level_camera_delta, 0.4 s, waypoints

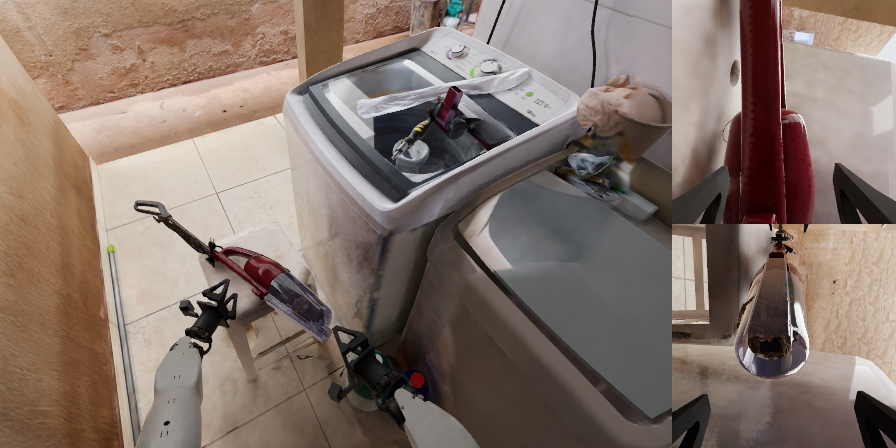R 15 811 302, -64 20 74, -16 -98 12, 89. L -308 875 472, 30 12 94, -11 -98 16, 64. Base. Head 20 50. Camera 531, 0 77 64, 100 0 0

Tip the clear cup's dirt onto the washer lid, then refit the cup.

R497504502 L508506501498501498501 B500500500
